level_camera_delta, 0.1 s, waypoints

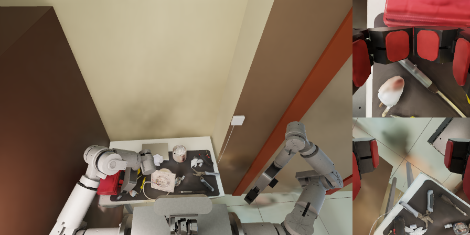R 452 1053 382, -4 100 -6, -77 -7 -64, 106. L -349 1222 472, -46 89 -3, -1 3 100, 1. Camera 1259, 1 75 66, 100 -1 0

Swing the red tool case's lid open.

R499499500500500500500 L508508498499500502499
